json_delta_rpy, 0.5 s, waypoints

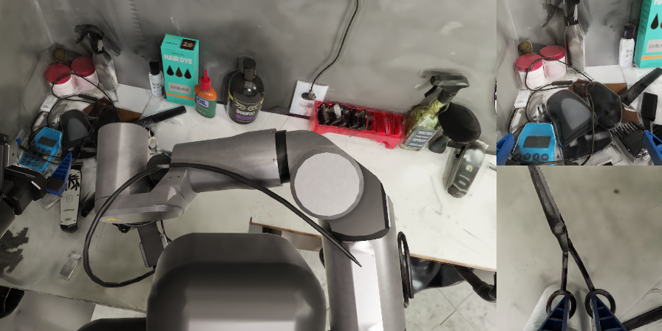R 320 99 101, 21 -4 -98, -31 94 -10, 18. L 440 318 126, 93 -25 -27, -26 -96 -2, 101. Camera -6 -2 863, 50 -10 -86, -3 -99 10

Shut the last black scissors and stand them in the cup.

{"right": {"position": {"x": 3.7, "y": 6.4, "z": 11.9}, "rotation": {"roll": 1.5, "pitch": -3.4, "yaw": -2.0}, "grip": 0.00}}
